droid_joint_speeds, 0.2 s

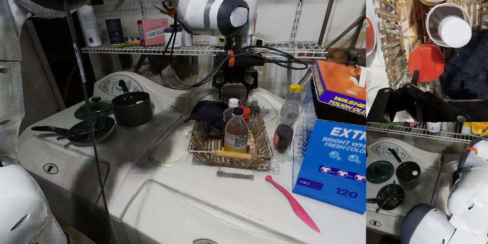R joints -8 19 -11 -95 5 114 -35, 624 -201 171, 1 1 -100, -25 97 0, 85. Camera -18 -371 463, 74 45 -51, 49 -87 -6

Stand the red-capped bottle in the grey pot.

[-0.04, 0.04, 0.00, 0.06, 0.01, -0.02, -0.05, 0.00]
